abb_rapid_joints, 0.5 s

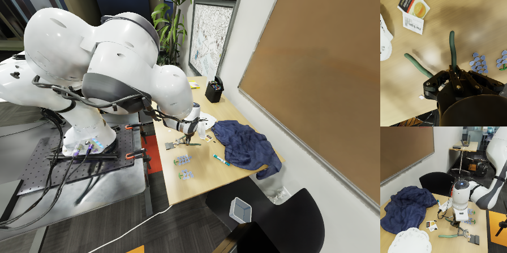R joints -50 60 33 -119 -79 149 -107, 485 -68 45, -2 -3 -100, -47 -88 4, 15. Camera 250 -507 754, 33 61 -73, 92 -37 10
MoveAbsJ [-50.1,59.7,33.4,-118.7,-79.1,148.8,-107.4], vmax, fine, tool0;
g_MoveTo 14.8;

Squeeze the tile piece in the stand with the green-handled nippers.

MoveAbsJ [-50.1,61.6,33.3,-117.0,-78.9,150.1,-109.9], vmax, fine, tool0;
g_MoveTo 0.0;
